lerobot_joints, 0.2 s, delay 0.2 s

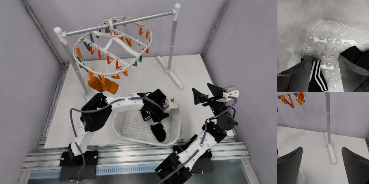R joints -56 23 15 49 -66 37, 219 -331 309, 93 27 25, 28 -96 0, 73. L joints -62 124 91 -25 12 19, 215 -150 34, 5 -54 -84, -99 -11 1, 51. Camera -174 -26 881, 56 -1 -83, -5 -100 -3
{"right_j1.pos": -55.6, "right_j2.pos": 23.5, "right_j3.pos": 14.8, "right_j4.pos": 49.0, "right_j5.pos": -66.4, "right_j6.pos": 36.9, "right_grip.pos": 82, "left_j1.pos": -61.6, "left_j2.pos": 124.3, "left_j3.pos": 90.7, "left_j4.pos": -25.4, "left_j5.pos": 12.3, "left_j6.pos": 18.5, "left_grip.pos": 58}

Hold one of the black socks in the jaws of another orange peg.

{"right_j1.pos": -55.6, "right_j2.pos": 23.5, "right_j3.pos": 14.8, "right_j4.pos": 49.0, "right_j5.pos": -66.4, "right_j6.pos": 36.9, "right_grip.pos": 83, "left_j1.pos": -60.4, "left_j2.pos": 122.2, "left_j3.pos": 90.7, "left_j4.pos": -28.4, "left_j5.pos": 12.3, "left_j6.pos": 19.6, "left_grip.pos": 59}
